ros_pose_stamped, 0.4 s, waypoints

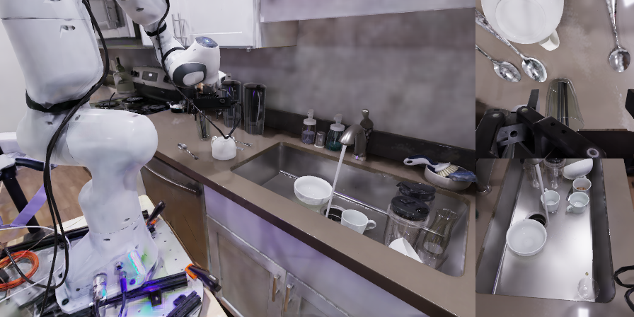R 445 353 168, 17 47 -87, -92 38 2, 88. Camera -17 -500 467, 52 72 -46, 80 -60 -2
pose: {position: {x: 0.4450, y: 0.3535, z: 0.1685}, orientation: {x: -0.535, y: 0.804, z: 0.152, w: 0.209}}
gripper: {position: 0.0876}

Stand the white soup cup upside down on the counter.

pose: {position: {x: 0.4466, y: 0.3485, z: 0.1725}, orientation: {x: -0.533, y: 0.802, z: 0.149, w: 0.223}}
